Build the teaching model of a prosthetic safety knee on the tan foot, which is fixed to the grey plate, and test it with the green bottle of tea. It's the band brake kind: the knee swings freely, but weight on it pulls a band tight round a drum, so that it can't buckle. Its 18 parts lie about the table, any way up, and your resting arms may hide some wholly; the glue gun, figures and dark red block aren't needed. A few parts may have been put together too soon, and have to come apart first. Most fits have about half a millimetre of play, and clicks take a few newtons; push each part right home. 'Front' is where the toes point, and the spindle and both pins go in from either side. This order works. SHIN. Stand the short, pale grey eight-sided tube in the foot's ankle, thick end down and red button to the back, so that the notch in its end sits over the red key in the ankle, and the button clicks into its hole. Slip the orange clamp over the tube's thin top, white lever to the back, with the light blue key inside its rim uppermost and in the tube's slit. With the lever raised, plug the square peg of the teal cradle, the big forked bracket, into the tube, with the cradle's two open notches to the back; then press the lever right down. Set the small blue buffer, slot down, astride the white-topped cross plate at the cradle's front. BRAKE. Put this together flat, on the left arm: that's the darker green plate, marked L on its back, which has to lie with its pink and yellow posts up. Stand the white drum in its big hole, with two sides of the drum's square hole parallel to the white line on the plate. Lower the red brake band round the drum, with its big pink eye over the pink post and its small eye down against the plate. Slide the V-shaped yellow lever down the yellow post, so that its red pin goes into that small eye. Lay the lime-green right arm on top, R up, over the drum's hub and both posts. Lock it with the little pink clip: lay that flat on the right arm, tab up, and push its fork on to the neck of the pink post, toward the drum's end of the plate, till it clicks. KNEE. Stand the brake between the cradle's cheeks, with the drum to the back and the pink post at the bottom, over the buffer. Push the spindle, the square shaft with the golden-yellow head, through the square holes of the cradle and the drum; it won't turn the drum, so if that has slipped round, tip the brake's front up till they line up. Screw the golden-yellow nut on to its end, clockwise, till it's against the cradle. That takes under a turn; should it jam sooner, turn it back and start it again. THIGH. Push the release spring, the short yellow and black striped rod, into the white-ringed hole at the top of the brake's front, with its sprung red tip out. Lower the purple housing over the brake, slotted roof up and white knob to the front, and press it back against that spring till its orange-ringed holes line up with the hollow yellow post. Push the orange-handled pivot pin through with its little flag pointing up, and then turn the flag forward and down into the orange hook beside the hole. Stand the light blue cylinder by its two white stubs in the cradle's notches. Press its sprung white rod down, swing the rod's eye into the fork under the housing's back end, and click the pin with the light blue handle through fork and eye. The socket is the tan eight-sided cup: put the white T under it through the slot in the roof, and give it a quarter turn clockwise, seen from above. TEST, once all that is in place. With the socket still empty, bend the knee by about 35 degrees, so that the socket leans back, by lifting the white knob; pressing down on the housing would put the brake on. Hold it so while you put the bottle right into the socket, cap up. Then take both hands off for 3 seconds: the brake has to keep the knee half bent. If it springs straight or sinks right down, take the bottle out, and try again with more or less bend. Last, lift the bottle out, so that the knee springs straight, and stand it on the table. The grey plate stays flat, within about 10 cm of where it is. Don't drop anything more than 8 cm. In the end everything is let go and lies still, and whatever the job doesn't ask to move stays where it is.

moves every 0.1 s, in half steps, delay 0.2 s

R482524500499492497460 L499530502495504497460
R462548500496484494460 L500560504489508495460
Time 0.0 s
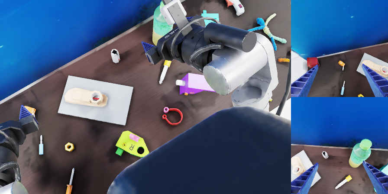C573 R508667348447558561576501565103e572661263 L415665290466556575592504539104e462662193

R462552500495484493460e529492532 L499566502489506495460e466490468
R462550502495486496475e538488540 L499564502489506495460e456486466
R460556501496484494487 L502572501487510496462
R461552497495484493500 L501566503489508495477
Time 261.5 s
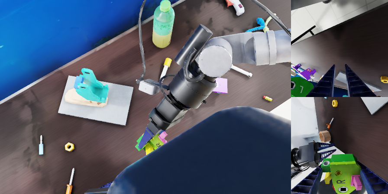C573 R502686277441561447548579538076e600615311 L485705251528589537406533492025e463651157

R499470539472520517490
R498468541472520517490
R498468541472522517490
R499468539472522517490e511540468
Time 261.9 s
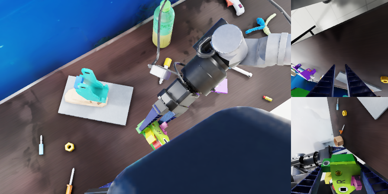C573 R502680284427541446541590514076e605620305 L485705251528589537406533492025e463651157

R500468538471520519490e504542469
R496466540471520519490
R498468541472520517490
R499466539471520519490
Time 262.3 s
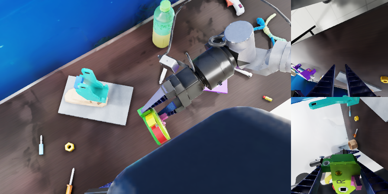C573 R502674291416523450530595493076e607626300 L485705251528589537406533492025e463651157

R500480524483512512490
R500492509496504505490
R499494502
R500494500
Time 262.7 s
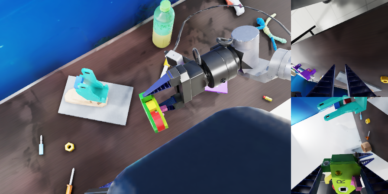C573 R501669298409505458518594473076e606632296 L485705251528589537406533492025e463651157

R500494500
R499494502
R499494502
hold
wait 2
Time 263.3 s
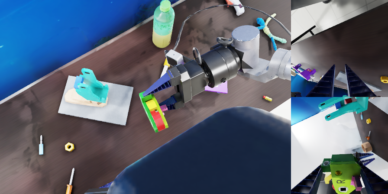C573 R501669298409505459517595472076e606632296 L485705251528589537406533492025e462652158

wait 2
L506478529509514495500
L510456558516528490500
L502450574520532492500
L502450574520530492500
L503450572520530492500
L503450572519532493500
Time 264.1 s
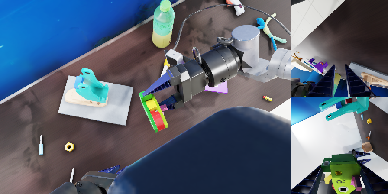C573 R501668298409504459517595472076e606632296 L488696262542582540409540513025e454654168

L505450573517532493500
L505450573518530491500
L507450574519530489500
L507450574519530489500
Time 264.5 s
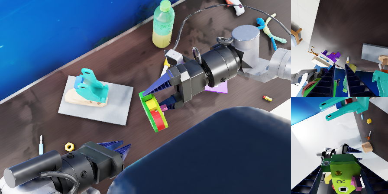C573 R501668298409504459517595472076e606632296 L491686277557573539419542540025e444655185

L507448574518530491500
L506448571518532491500
L501442558518532491500
L495436547518530491500
